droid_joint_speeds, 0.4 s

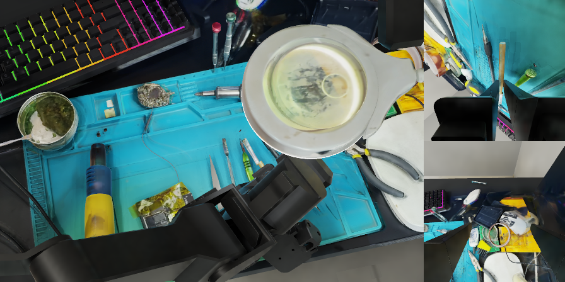R joints -1 68 65 -37 1 1, 351 -318 247, 75 -3 -66, -3 -100 0, 86. L joints -68 116 68 -1 -24 97, 253 -117 36, 60 -39 -69, -19 77 -60, 5. Camera -50 25 792, 44 -9 -89, -20 -98 1

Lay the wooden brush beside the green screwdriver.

[0.00, 0.00, 0.00, 0.00, 0.00, 0.00, 0.00, 0.03, 0.08, 0.25, -0.37, 0.13, 0.13, 0.98]
